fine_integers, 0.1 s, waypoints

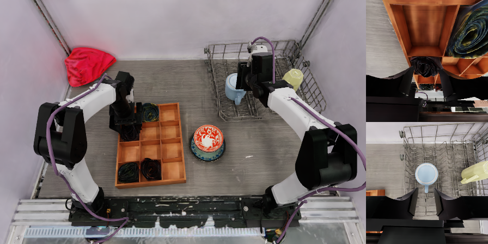R 451 -246 185, 82 0 -57, 0 -100 0, 44. L 306 221 62, 6 -1 -100, 9 -100 1, 70. Camera -114 -8 855, 50 1 -87, -1 -100 -2
45055,-24622,18535,27795,23,14638,4384,30598,22094,6214,31256,1359,966,7000

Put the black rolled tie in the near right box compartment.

45119,-24384,18579,27899,142,14602,4394,30519,22358,6712,31440,1408,823,6750
